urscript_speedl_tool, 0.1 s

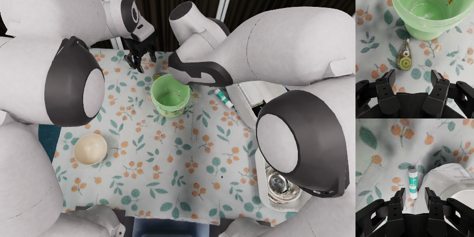R 157 724 452, 43 90 -7, 76 -32 57, 33. L -103 735 525, 23 95 -21, -66 0 -75, 60. Camera 838, 2 93 37, 100 -2 0

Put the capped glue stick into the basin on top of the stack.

speedl(in_tool([-0.004, 0.000, 0.022, 0.00, 0.00, 0.00]), a=5) # right
rq_move(157) # right
speedl(in_tool([-0.001, -0.024, 0.015, -0.01, 0.02, 0.06]), a=5) # left
rq_move(75) # left
